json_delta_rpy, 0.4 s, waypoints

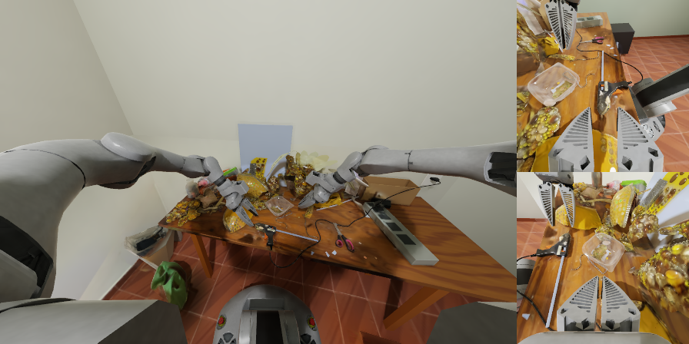R 451 -185 89, 25 46 -85, 94 -34 9, 8. L 386 66 59, -17 -58 -80, -96 28 0, 59. Base. Camera -121 26 623, 87 2 -50, 1 -100 -1

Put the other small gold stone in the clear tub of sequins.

{"right": {"position": {"x": 39.5, "y": 70.5, "z": -1.0}, "rotation": {"roll": 10.9, "pitch": -0.4, "yaw": -13.6}, "grip": 0.04}, "left": {"position": {"x": 0.1, "y": 0.1, "z": 0.1}, "grip": 0.50}}
